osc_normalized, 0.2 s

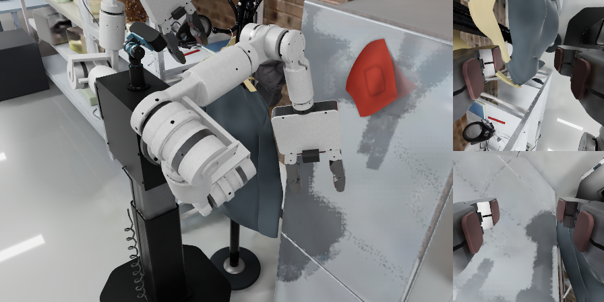R 267 -521 1087, 31 -3 -95, -64 73 -23, 101. L 261 109 1286, 40 -4 -92, -92 -7 -39, 97. Camera -442 -1069 1793, 48 67 -56, 81 -59 0

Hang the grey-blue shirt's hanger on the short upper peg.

[0.000, 0.000, 0.000, 0.000, 0.000, 0.000, -1.00, -0.050, 0.012, 0.002, 0.000, 0.003, 0.011, -1.00]
